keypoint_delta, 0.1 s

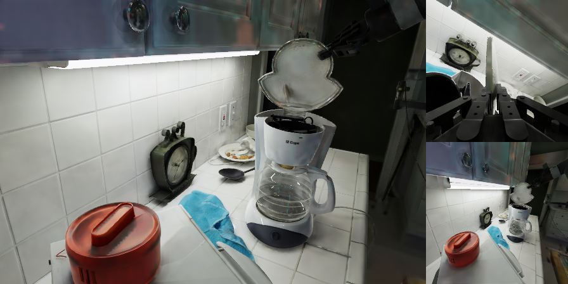R 284 21 732, -64 53 56, 30 -50 81, 6. Camera 498, 1 35 94, 100 -3 0

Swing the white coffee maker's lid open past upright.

R519486523494498491491508483
